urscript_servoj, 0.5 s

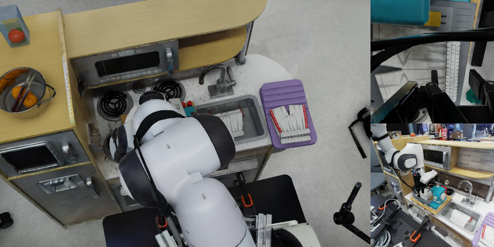R joints 23 41 -8 -123 18 163 -99, 528 116 105, 1 0 -100, -99 -14 -1, 42. Camera -21 131 1462, 41 -8 -91, -19 -98 0
servoj([0.3928, 0.7106, -0.1367, -2.1530, 0.3208, 2.8497, -1.7337])
rq_move(128)

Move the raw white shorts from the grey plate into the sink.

servoj([0.4083, 0.7019, -0.1518, -2.1568, 0.3192, 2.8355, -1.7197])
rq_move(129)
